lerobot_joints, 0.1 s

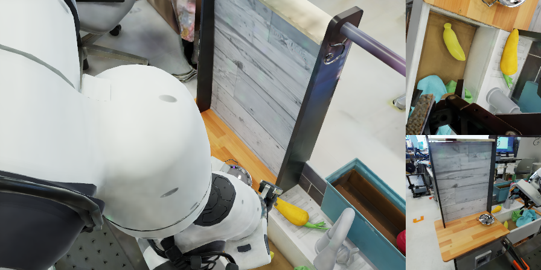R joints -37 45 16 -133 -21 201 62, 557 -115 137, 46 11 -88, 82 33 47, 84. Camera 260 -361 884, 33 52 -78, 84 -54 0
{"j1.pos": -37.2, "j2.pos": 45.1, "j3.pos": 15.5, "j4.pos": -133.3, "j5.pos": -20.6, "j6.pos": 201.1, "j7.pos": 62.1, "grip.pos": 99}

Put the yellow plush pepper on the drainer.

{"j1.pos": -37.3, "j2.pos": 44.9, "j3.pos": 15.6, "j4.pos": -133.3, "j5.pos": -20.4, "j6.pos": 201.3, "j7.pos": 62.4, "grip.pos": 100}
